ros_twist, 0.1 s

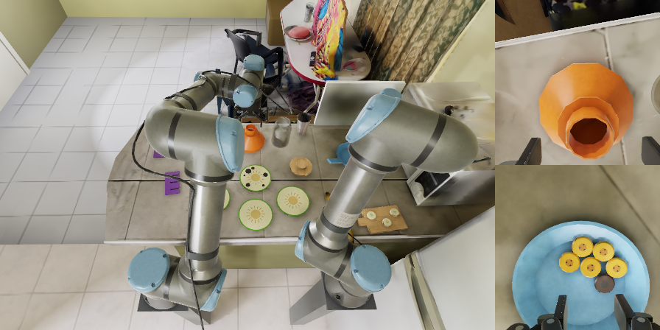R 536 -459 58, 0 0 -100, -62 -78 0, 46. L 640 13 114, 0 0 -100, -16 -99 0, 87. Camera -191 47 997, 57 -2 -82, -1 -100 1

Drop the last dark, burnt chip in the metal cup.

right_twist: {linear: {x: 0.000, y: 0.000, z: 0.000}, angular: {x: -0.01, y: 0.00, z: -0.03}}
right_gripper: {position: 0.046}
left_twist: {linear: {x: 0.000, y: 0.000, z: 0.000}, angular: {x: 0.00, y: 0.00, z: 0.00}}
left_gripper: {position: 0.087}
